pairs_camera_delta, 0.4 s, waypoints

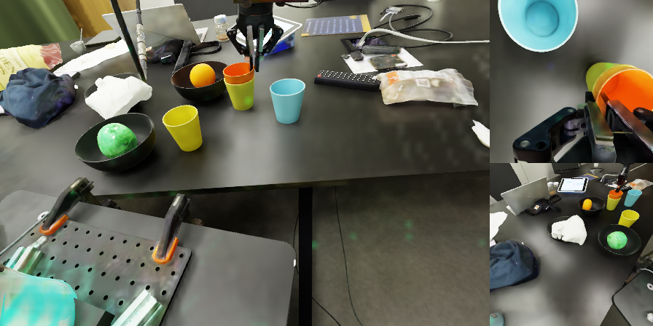R 22 -242 595, -1 72 69, -99 9 -11, 8. Camera 361, -14 -70 -71

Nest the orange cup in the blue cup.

position x=-2 y=+2 z=-2 rotation rx=+0.2 ry=+0.3 rz=+0.4 grip=-8
